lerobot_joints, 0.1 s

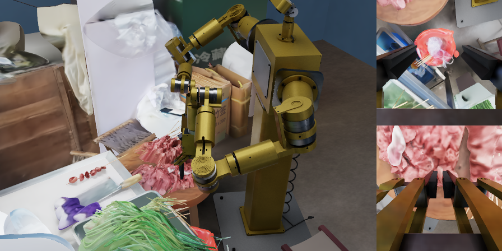R joints -33 84 16 -76 52 88 59, 326 -83 48, 8 9 -99, 37 -93 -6, 9. L joints 15 69 -25 -110 -83 114 2, 335 255 220, 0 0 -100, -98 21 0, 77. Camera 497 1558 1369, -9 -82 -56, -99 11 0
{"right_j1.pos": -32.8, "right_j2.pos": 84.5, "right_j3.pos": 16.1, "right_j4.pos": -76.3, "right_j5.pos": 51.6, "right_j6.pos": 88.5, "right_j7.pos": 59.0, "right_grip.pos": 10, "left_j1.pos": 15.2, "left_j2.pos": 69.2, "left_j3.pos": -24.8, "left_j4.pos": -109.9, "left_j5.pos": -82.7, "left_j6.pos": 113.8, "left_j7.pos": 1.6, "left_grip.pos": 85}

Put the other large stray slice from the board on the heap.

{"right_j1.pos": -30.7, "right_j2.pos": 90.6, "right_j3.pos": 19.4, "right_j4.pos": -64.4, "right_j5.pos": 52.3, "right_j6.pos": 91.9, "right_j7.pos": 58.3, "right_grip.pos": 6, "left_j1.pos": 15.2, "left_j2.pos": 69.2, "left_j3.pos": -24.8, "left_j4.pos": -109.9, "left_j5.pos": -82.7, "left_j6.pos": 113.8, "left_j7.pos": 1.6, "left_grip.pos": 85}
